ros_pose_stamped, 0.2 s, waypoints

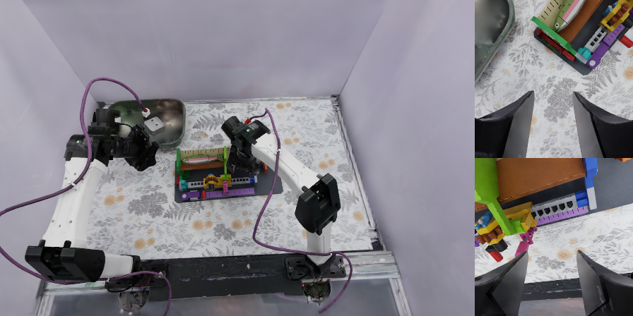R 313 -66 150, 21 1 -98, -27 -96 -7, 59. L 327 229 253, 44 -44 -78, -76 -65 -6, 45. Camera -81 -27 966, 48 -3 -88, -4 -100 1
right_pose: {position: {x: 0.3134, y: -0.0660, z: 0.1504}, orientation: {x: -0.984, y: 0.140, z: -0.103, w: 0.022}}
right_gripper: {position: 0.0588}
left_pose: {position: {x: 0.3271, y: 0.2295, z: 0.2531}, orientation: {x: 0.854, y: -0.403, z: 0.309, w: 0.112}}
left_gripper: {position: 0.0452}

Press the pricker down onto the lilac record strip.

right_pose: {position: {x: 0.3150, y: -0.1004, z: 0.1853}, orientation: {x: -0.979, y: 0.150, z: -0.114, w: 0.076}}
right_gripper: {position: 0.0596}
left_pose: {position: {x: 0.3273, y: 0.2295, z: 0.2531}, orientation: {x: 0.854, y: -0.403, z: 0.309, w: 0.112}}
left_gripper: {position: 0.0460}
